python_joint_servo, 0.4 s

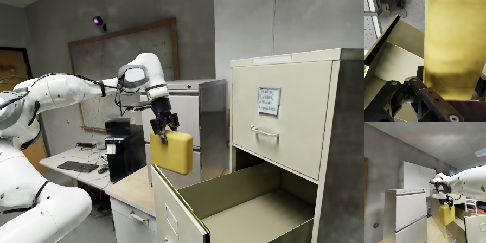R joints -83 -48 54 -114 23 91 55, 441 -91 478, -3 -27 -96, 100 -2 -2, 61. Camera -165 -571 738, 80 55 -24, 56 -83 -5
arm.servo_j([-1.450, -0.832, 0.946, -1.997, 0.400, 1.590, 0.962])
arm.gripper.move(0.061)

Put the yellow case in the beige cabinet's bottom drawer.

arm.servo_j([-1.578, -0.792, 0.953, -1.963, 0.353, 1.632, 0.986])
arm.gripper.move(0.021)
